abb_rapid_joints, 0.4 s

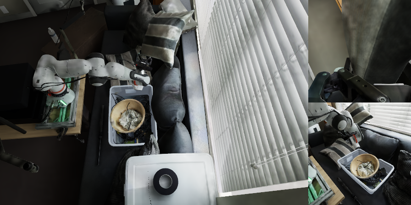R joints -3 77 20 -80 105 93 45, 646 390 373, 24 90 37, 89 -6 -44, 81. Camera 660 -790 1707, 2 45 -89, 100 -6 0
MoveAbsJ [-2.9,77.5,19.8,-79.8,104.8,93.3,45.1], vmax, fine, tool0;
g_MoveTo 80.9;

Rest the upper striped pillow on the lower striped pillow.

MoveAbsJ [-3.6,75.6,22.0,-88.3,106.2,91.5,38.6], vmax, fine, tool0;
g_MoveTo 44.1;
